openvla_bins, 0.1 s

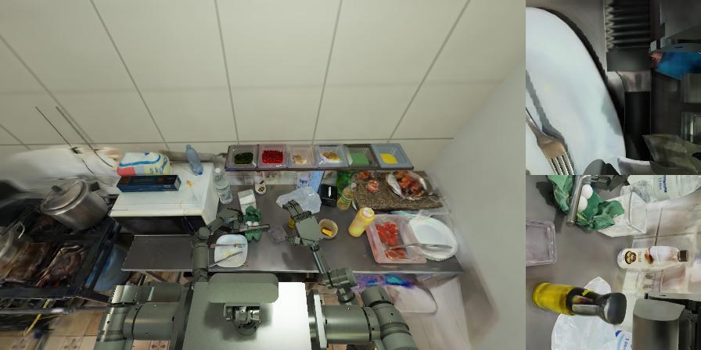R 136 236 1002, -42 16 90, -18 95 -26, 120, tips -60 -29 152, -99 -165 147, -77 -188 143, -6 -90 63. L -164 332 1302, 25 93 26, -2 -27 96, 54, tips -57 79 131, -67 140 126, -43 163 129, -11 105 32. Camera 1267, -3 -64 -77

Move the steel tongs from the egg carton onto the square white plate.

128 128 128 128 128 128 255 128 128 128 128 128 128 128 128 128 128 128 128 129 128 128 128 128 128 111 128 128 128 128 128 128 128 128 128 128 128 128
